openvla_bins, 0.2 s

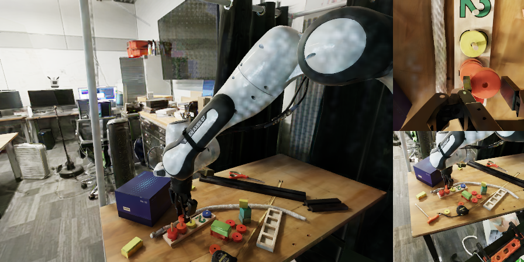R -46 303 716, 4 96 26, 64 18 -75, 35. Camera 551, -3 -97 -26

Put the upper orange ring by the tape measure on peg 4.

128 128 128 128 128 128 64
